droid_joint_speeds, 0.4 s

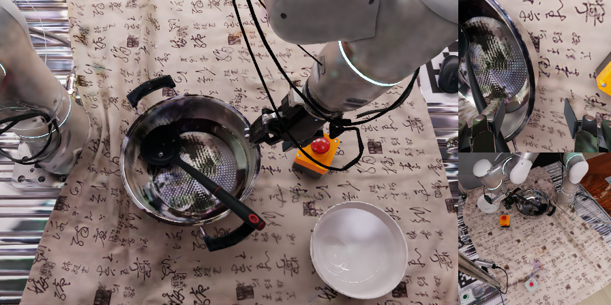R joints -16 -21 23 111 -7 21 -81, 437 -63 137, -32 -1 -95, 95 3 -32, 60. Camera 361 -347 832, 0 36 -93, 100 0 0

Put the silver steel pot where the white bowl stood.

[0.00, -0.06, -0.01, 0.19, -0.04, 0.25, 0.03, 0.37]
